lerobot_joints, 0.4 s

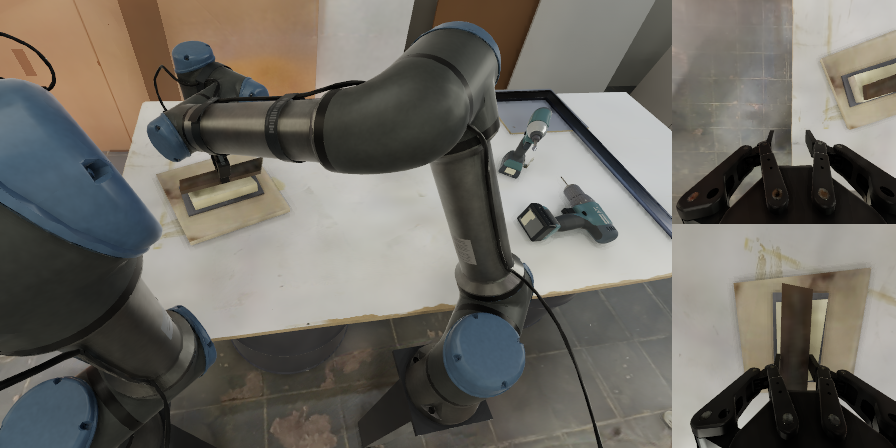R joints -42 -124 -81 -66 90 -59, 562 120 94, 0 0 -100, 96 29 0, 45. L joints -54 -81 -119 -62 84 35, 449 433 206, 17 0 -99, 0 -100 0, 50. Camera -116 7 748, 58 -18 -79, -18 -98 9
{"right_j1.pos": -42.0, "right_j2.pos": -123.8, "right_j3.pos": -80.8, "right_j4.pos": -65.6, "right_j5.pos": 90.2, "right_j6.pos": -59.5, "right_grip.pos": 51, "left_j1.pos": -54.4, "left_j2.pos": -81.4, "left_j3.pos": -118.6, "left_j4.pos": -61.9, "left_j5.pos": 84.2, "left_j6.pos": 34.5, "left_grip.pos": 57}

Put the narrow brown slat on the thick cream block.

{"right_j1.pos": -41.8, "right_j2.pos": -126.5, "right_j3.pos": -77.5, "right_j4.pos": -66.3, "right_j5.pos": 90.3, "right_j6.pos": -59.3, "right_grip.pos": 5, "left_j1.pos": -54.4, "left_j2.pos": -81.4, "left_j3.pos": -118.6, "left_j4.pos": -61.9, "left_j5.pos": 84.2, "left_j6.pos": 34.5, "left_grip.pos": 57}
